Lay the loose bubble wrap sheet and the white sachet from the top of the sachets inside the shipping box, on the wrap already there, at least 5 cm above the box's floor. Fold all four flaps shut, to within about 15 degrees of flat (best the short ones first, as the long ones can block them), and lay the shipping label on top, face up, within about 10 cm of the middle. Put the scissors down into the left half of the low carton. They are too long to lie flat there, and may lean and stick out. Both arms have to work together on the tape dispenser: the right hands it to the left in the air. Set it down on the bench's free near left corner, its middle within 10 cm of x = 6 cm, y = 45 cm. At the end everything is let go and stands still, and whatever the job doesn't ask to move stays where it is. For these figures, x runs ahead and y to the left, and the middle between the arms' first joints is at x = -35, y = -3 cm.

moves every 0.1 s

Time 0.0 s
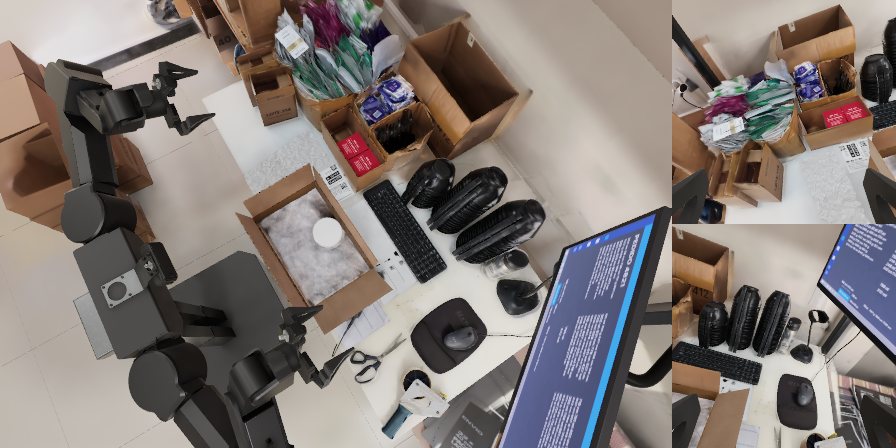C575 R500695255581533549558471424099e471709163 L424699384580538547538530412099e328710401

R501508507499496501460 L502505507502501501460
R502516513498493503460 L504509514504501502460
R504537526494485508460 L506524534507500506460
R505549536492479510460 L509533550511501508477
R511556537492478512460 L508542562511499511493
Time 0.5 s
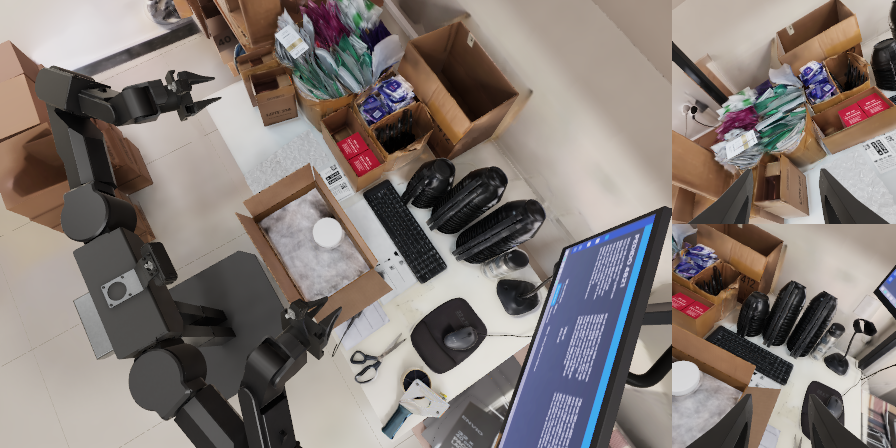C575 R498708269561541568579470447024e473712165 L429706394582534547528548417042e322713398

R513557539492477512466 L509542565512499511500
R515561540490478513486 L511542564512500510500
R514561543490477514500 L510544566512499510500
R513560545491477513500 L509543566512499511500
R517560543490478513500 L509544565512499511500
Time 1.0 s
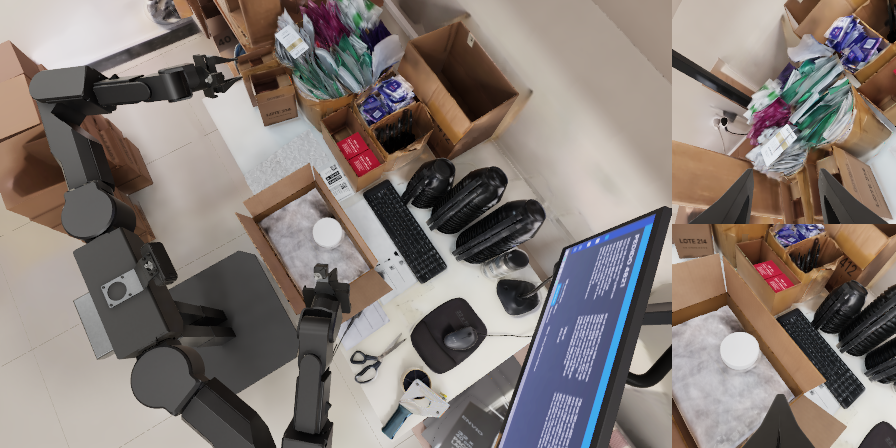C575 R499735290516560578598480495000e484717177 L436723422579532552515573433042e321715398

R517560544490478513500 L510543565513500510500
R519560545491479512500 L513546561513502511500
R518561539491482511500 L514546561513501511500
R518562534492486510500e523517559 L512545562513501511500
R517559520494493506500 L512546561513501511500
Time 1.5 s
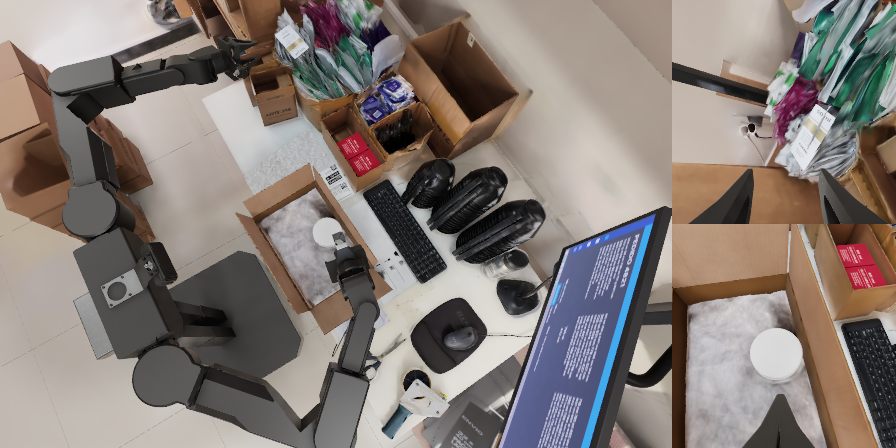C575 R502761310476568569593497536000e498724202 L444740449578528556499590457042e332716402

R515558508495500503500 L510546562514500511500
R507544498497502502500 L510545559513501511500
R504532497498502501500 L509543557512501510500
R503515498 L504532545510499507500
R503508498 L500526532506498506500
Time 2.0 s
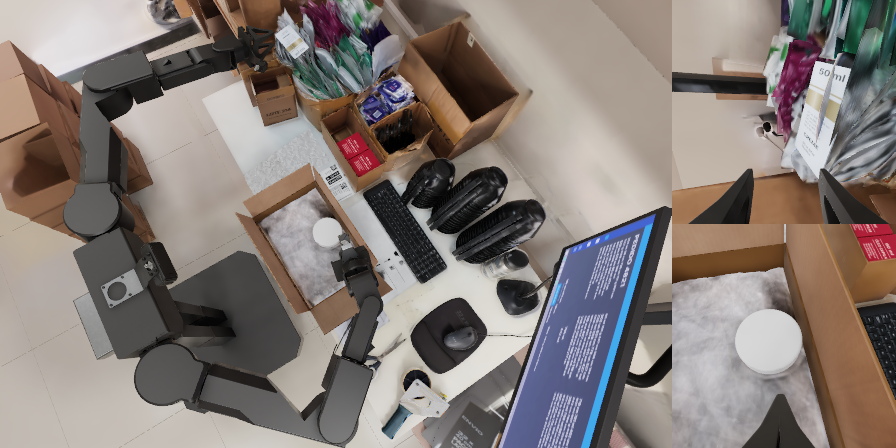C575 R504775311475570567593499536000e499730207 L450756471577525558486596476042e348720407

R503505498 L498515516503499504500
R503505498 L498508508
R503505499 L499506501
R503505499 L500506500
R502505499 L500506500
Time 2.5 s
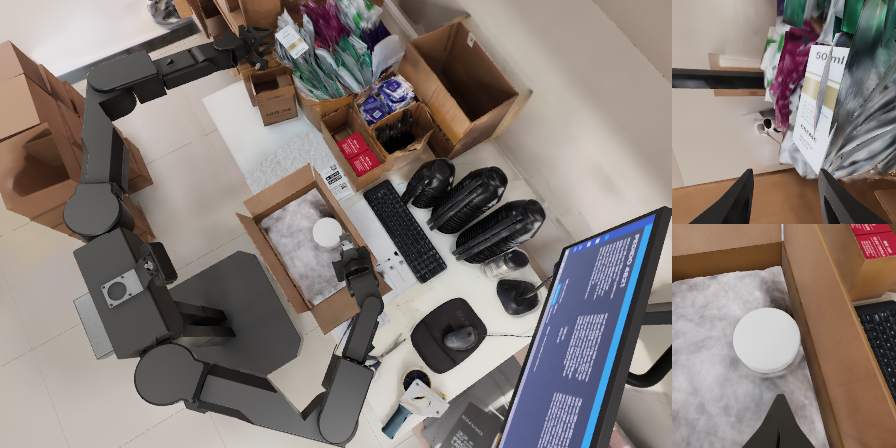C575 R505776311476570567594499535000e499730207 L450758475576525559485596479042e351721407

R500503499 L500506500
L500505500
L501504500
hold
hold
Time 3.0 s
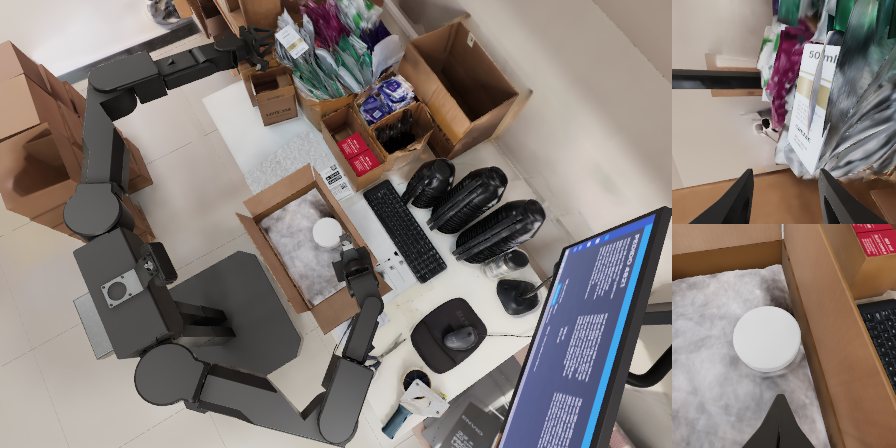C575 R505777311475570567594499535000e499731207 L450759475576526559483596479042e351721407

hold
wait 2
R505500503500500500505 L500503500
R510501506 L500505500
R521500514 L501512501
R527498519 L502517502
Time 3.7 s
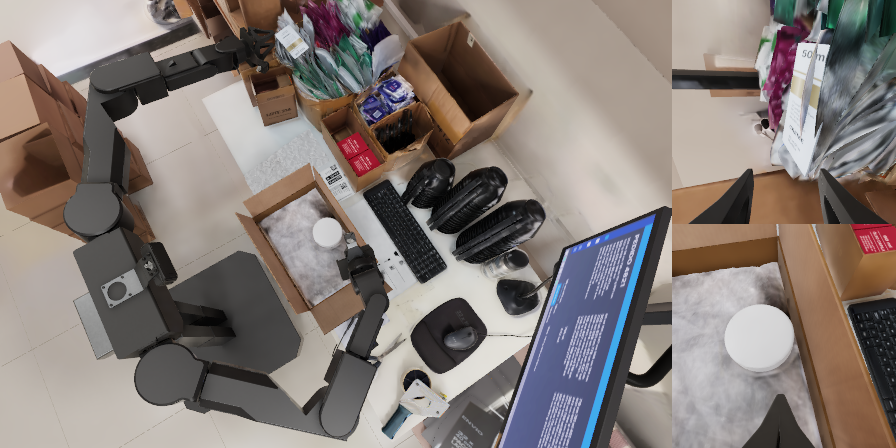C575 R508778313474570566593501536000e500731210 L450762475576526559484596479042e352722407

R530497520 L502520503499499500500
R531494518 L503519503
R525492513 L506510506
R519492509 L509504509
R510492504 L511498512
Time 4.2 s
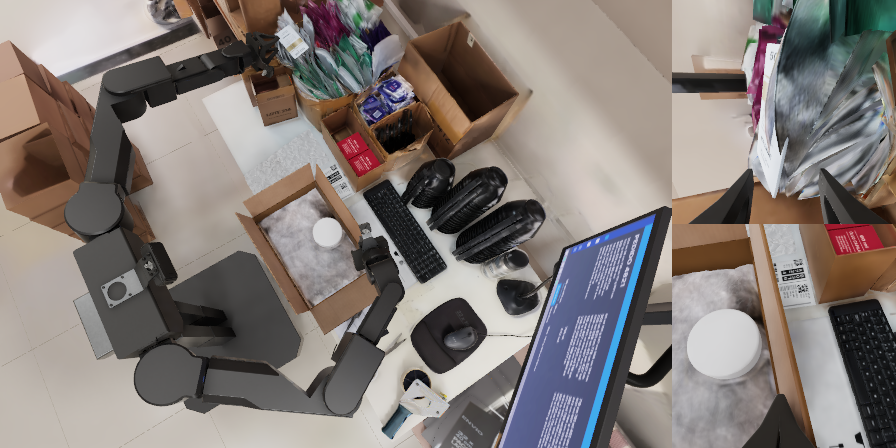C575 R517779319474570566594501535000e502731220 L453769477576526559483596480042e358725407

R507492503 L511496513
R500477501 L511495513
R497461499 L510494513
R492448499502498498500 L508492510
R492448496502498498500 L506492508
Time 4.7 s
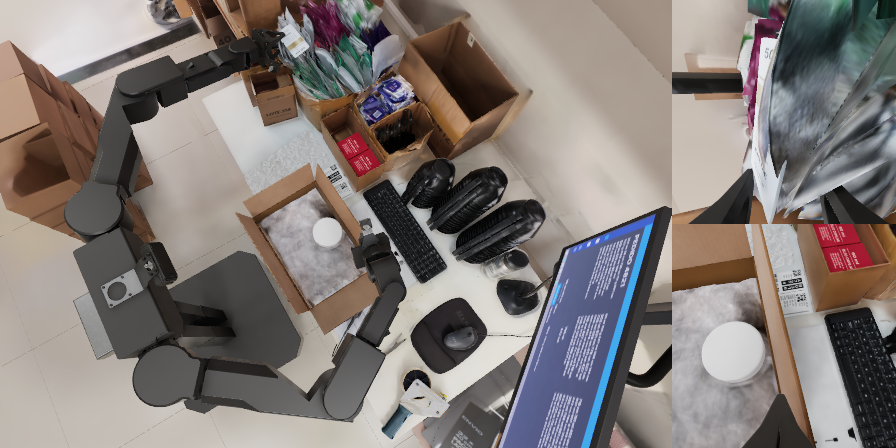C575 R516768318474570566594501535000e502726219 L456770482576527560482596479041e365727407

R495468497 L506492503
R497485499 L505492501
R498495500 L505492499
R498495500 L506492499
R498494500 L505492499
